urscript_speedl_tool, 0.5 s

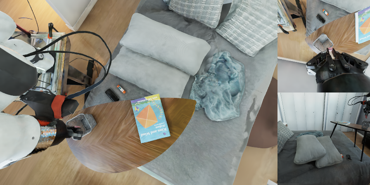R -248 458 -88, -1 99 -14, 98 -2 -21, 20. Camera 622, 0 99 13, 100 0 0

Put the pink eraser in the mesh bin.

speedl(in_tool([-0.011, -0.022, 0.031, 0.01, 0.10, 0.00]), a=5)
rq_move(254)
